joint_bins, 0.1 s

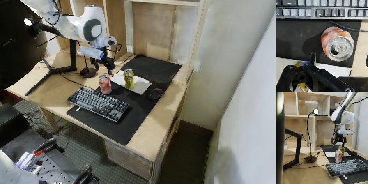R joints 11 22 2 -112 0 134 6, 598 141 148, -1 0 -100, -10 100 0, 88. Camera 83 -451 629, 64 44 -64, 56 -83 -1

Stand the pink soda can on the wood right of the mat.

129 129 127 127 128 130 128 255
